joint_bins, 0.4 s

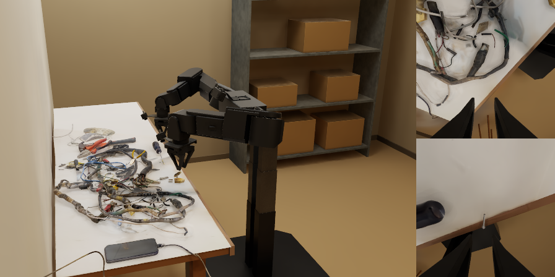R joints -116 84 121 -134 -104 -70 73, 365 -386 48, 0 0 -100, -38 -92 0, 25. L joints 129 -64 -121 116 107 -7 -87, 443 284 163, 0 -1 -100, -82 -57 1, 25. Torso joints 144. Base. Camera 796 1706 798, -28 -90 -34, -95 30 0

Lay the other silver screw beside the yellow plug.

132 128 128 128 125 124 119 66 128 128 128 128 128 128 128 65 128 128 128 128
